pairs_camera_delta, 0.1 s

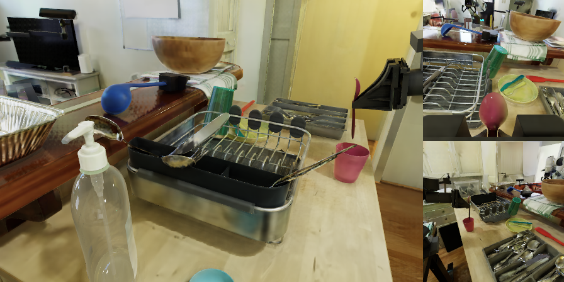R 350 -88 625, -87 -1 49, 44 -47 77, 13. Camera 380, 2 -90 -44

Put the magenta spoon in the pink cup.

position x=-5 y=+7 z=-17 rotation rx=+1.6 ry=-4.5 rz=+1.3 grip=-13
